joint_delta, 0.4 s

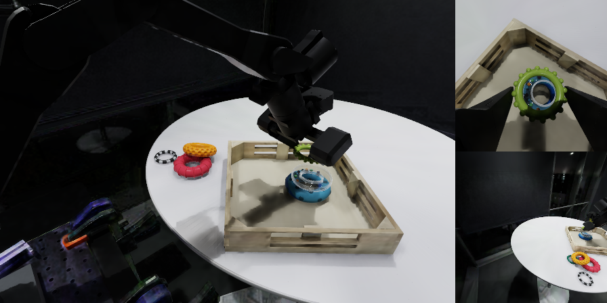R joints -12 129 106 -34 1 -1, 553 -115 96, 53 -12 -84, -19 -98 2, 64. Camera 132 -323 367, 58 62 -52, 73 -68 -1

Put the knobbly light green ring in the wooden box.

R484497488520494521490
